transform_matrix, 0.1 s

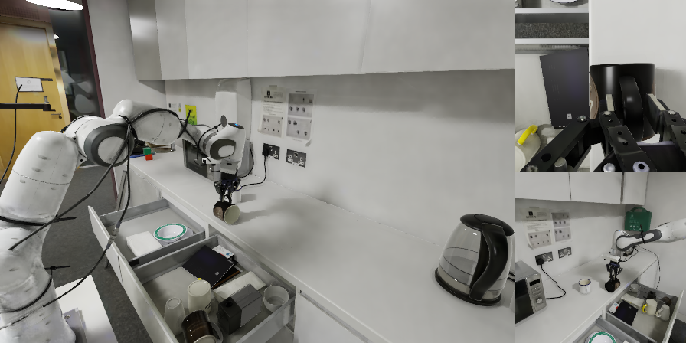R 687 89 114, -1 23 -97, 100 1 -1, 35. Camera 82 -775 580, 64 70 -31, 74 -67 2
matrix: -0.006 1.000 -0.012 0.687 0.974 0.008 0.228 0.089 0.228 -0.011 -0.974 0.114; gripper: 0.035

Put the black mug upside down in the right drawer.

matrix: 0.002 1.000 -0.002 0.688 0.998 -0.002 -0.067 0.084 -0.067 -0.002 -0.998 0.115
